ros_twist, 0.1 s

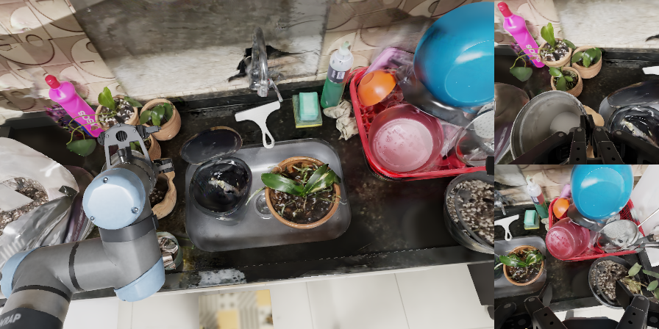R 373 -373 414, 45 -3 -89, 0 -100 3, 87. L 447 287 244, 53 23 -82, 27 -96 -9, 7. Camera 154 6 895, 41 7 -91, 3 -100 -7

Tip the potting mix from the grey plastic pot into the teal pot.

right_twist: {linear: {x: 0.000, y: 0.000, z: 0.000}, angular: {x: 0.00, y: 0.00, z: 0.00}}
right_gripper: {position: 0.087}
left_twist: {linear: {x: 0.000, y: 0.000, z: -0.012}, angular: {x: 0.03, y: 0.02, z: 0.00}}
left_gripper: {position: 0.000}
